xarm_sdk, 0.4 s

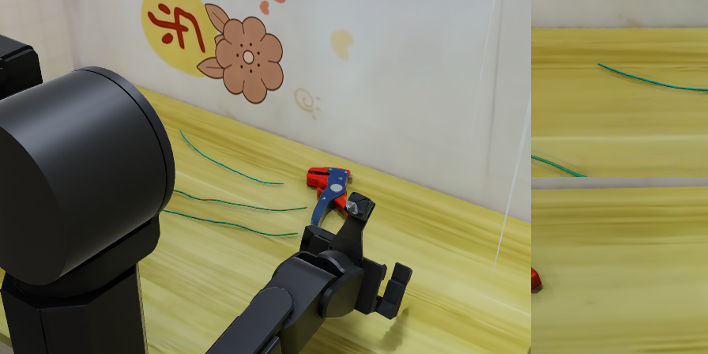R 442 -229 60, 92 -2 -39, -2 -100 0, 99. L 440 233 73, 93 0 -36, 0 -100 0, 99. Camera -268 -568 736, 66 48 -57, 58 -81 0
right.set_servo_cartesian([441.9, -229.3, 59.6, -180.0, -67.3, -1.1])
right.set_gripper_position(842)
left.set_servo_cartesian([440.4, 233.2, 72.9, -179.3, -68.7, -0.5])
left.set_gripper_position(844)

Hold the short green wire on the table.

right.set_servo_cartesian([452.2, -216.7, 58.6, -181.4, -65.3, 3.3])
right.set_gripper_position(778)
left.set_servo_cartesian([456.0, 209.5, 72.3, -170.4, -62.2, -18.8])
left.set_gripper_position(361)
